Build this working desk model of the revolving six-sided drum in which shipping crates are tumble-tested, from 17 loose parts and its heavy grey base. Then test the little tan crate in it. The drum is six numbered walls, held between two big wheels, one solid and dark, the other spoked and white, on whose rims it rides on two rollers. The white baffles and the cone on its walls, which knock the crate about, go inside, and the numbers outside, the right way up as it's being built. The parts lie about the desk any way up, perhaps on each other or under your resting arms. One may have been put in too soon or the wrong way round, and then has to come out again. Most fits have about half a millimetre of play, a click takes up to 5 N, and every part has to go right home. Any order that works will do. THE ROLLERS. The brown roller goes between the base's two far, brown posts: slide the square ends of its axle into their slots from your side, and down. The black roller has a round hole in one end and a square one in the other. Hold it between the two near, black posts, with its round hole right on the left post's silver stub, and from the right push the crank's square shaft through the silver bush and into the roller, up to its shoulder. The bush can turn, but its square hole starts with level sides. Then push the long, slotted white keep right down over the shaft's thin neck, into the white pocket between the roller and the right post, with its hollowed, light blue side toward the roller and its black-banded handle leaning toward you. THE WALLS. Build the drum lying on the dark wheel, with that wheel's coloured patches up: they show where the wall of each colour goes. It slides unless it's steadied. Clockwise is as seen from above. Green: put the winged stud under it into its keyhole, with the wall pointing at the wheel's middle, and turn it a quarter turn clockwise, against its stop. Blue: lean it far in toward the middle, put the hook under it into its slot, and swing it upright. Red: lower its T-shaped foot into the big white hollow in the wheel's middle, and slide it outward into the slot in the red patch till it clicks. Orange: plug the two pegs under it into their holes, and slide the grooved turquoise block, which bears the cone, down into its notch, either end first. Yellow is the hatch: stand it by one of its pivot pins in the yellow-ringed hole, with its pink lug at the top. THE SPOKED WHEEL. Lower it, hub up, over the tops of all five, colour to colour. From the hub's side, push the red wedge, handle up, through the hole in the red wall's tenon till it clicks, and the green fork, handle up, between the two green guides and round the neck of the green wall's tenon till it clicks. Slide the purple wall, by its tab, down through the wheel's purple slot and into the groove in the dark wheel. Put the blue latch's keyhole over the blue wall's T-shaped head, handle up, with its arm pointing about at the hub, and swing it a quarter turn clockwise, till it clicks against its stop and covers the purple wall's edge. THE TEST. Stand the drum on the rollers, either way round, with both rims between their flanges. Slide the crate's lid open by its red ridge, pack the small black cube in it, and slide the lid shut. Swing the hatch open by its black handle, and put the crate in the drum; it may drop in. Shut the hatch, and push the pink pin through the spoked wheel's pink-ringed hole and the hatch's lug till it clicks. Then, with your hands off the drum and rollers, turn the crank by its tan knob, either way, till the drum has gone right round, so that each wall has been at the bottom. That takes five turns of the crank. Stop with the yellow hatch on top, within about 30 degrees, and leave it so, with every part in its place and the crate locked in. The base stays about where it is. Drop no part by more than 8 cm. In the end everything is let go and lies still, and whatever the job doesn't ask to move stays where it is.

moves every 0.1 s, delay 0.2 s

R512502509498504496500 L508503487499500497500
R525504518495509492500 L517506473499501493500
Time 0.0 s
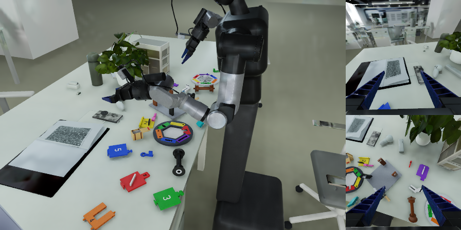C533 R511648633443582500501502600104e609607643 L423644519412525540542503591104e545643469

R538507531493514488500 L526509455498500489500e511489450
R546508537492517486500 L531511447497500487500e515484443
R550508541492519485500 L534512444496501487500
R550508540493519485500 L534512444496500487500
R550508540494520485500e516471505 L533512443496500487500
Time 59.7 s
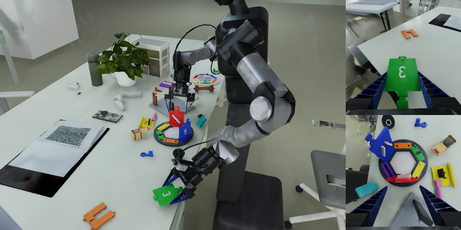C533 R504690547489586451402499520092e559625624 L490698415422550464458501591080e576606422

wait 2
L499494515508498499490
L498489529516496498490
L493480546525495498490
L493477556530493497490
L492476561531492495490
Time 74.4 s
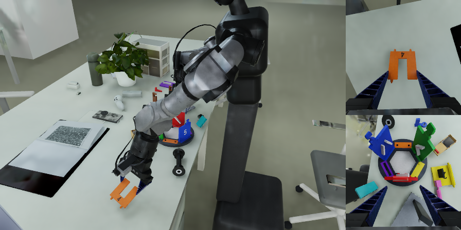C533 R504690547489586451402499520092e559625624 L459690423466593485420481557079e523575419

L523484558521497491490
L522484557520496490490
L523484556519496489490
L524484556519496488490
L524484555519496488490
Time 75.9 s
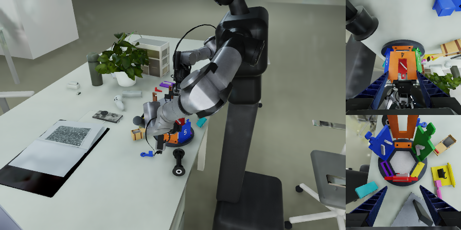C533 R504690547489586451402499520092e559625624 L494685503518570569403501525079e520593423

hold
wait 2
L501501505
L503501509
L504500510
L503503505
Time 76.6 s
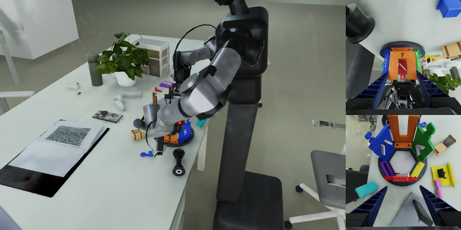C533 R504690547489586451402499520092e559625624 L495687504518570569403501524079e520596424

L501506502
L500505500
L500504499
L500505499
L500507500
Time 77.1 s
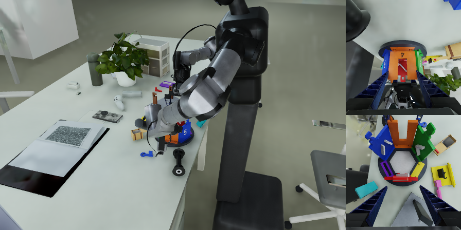C533 R504690547489586451402499520092e559625624 L495688506518570569403501525079e520597425

L500507500
L500504499
hold
hold
hold
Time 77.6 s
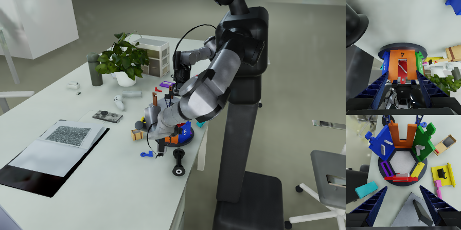C533 R504690547489586451402499520092e559625624 L495690506519569570403501525079e520599426

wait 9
R503486508 L500502499499500500514
R506473517 L500502499499500500505
R509459530 L498493492
R513453538 L495483485
R516463550 L500465489498502502469
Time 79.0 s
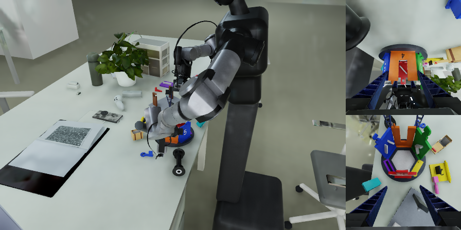C533 R507681554490586451402500520092e563620631 L495690505519570569403502525084e520595425

R519475556 L507451499497504504470
R521484561 L522453520493511510482
R520487561 L535463534489517514500
R515492545 L548470547489522515500
R509496527 L549477548487524516500
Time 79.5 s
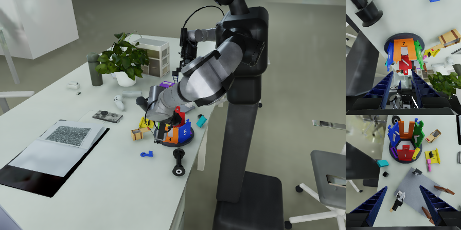C533 R517667583490586450402499519092e577606646 L501672507517580557407494537055e517583424

R503498511e508498501 L550495549486525515500
R500500504 L549510549486527515500e453560558
L547523547487526512500e456569578
L542531542487524509500
L539536537486522507500
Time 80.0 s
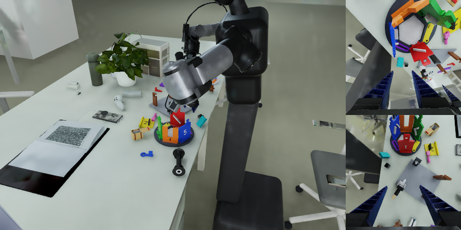C533 R519666590489586451402499520092e585600650 L523673529514595528433488573055e503594444

L538537537486522507500
L525527525490516505500
L513516514494509503500
L503507504497503502500
L501502501
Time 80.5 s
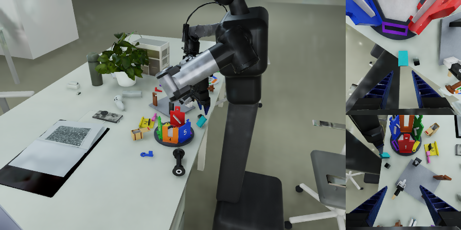C533 R519666590489586451402499520092e585601650 L539688544510599506460499592055e497613481

hold
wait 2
L501511501
L503522502
L505525500
L504522500
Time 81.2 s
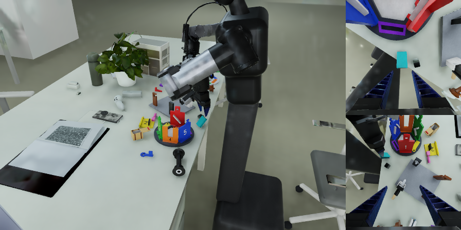C533 R519666590489586451402499520092e585601650 L540693545509599505461499592055e498615484

L503513500
L502505499500500499466
L501501500500500499466
L501500500500500499479
L501500500500500499486
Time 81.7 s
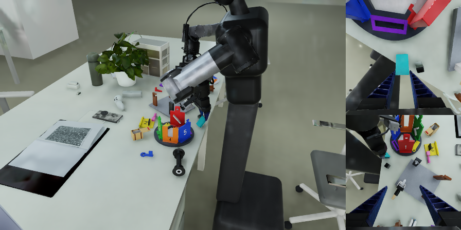C533 R519666590489586451402499520092e585601650 L540698545510599505461499592036e500618484

L501500500500500500486
L500500500500500500486
L500485500
L500470500
L499477503
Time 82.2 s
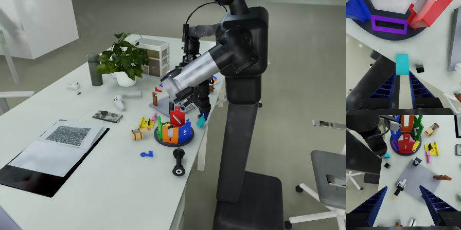C533 R519666590489586451402499520092e585601650 L541697545511599504461501592036e500617484

L499492502
hold
hold
L491486494503495499490
L484473488505491498490
L476460481509487497490
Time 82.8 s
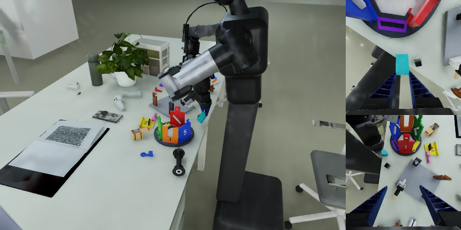C533 R519666590489586451402499520092e585601650 L539689544511599506458499591036e498612479

L473451478512484496490
L468449473512481495490
L467450473513481494490
L461459469514479492490
L457466466515477490490
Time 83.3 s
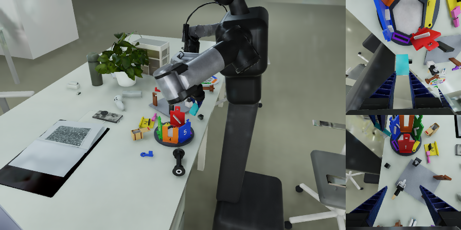C533 R519666590489586451402499520092e585601650 L525667532514595528433488573036e500595449

L452485462514475488490
L448501459514474487490
L449521458513476485490
L450533459513477484490
L466533472508484489490
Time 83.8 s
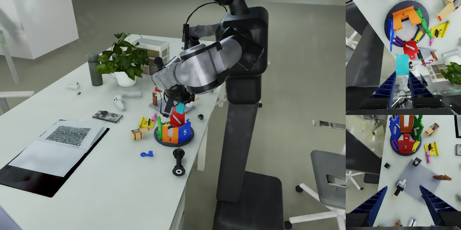C533 R519666590489586451402499520092e585601650 L504660514518579559408492539036e518575422

L483527484502492496490
L496511498
L499504499
hold
hold
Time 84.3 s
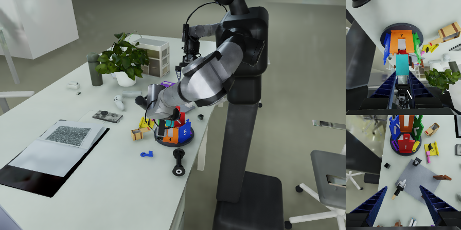C533 R519666590489586451402499520092e585601650 L495670507516572567403499525036e521582421

hold
L500502501500500499490
L500505501
L500506500
L500506500
L499507499
L499508499
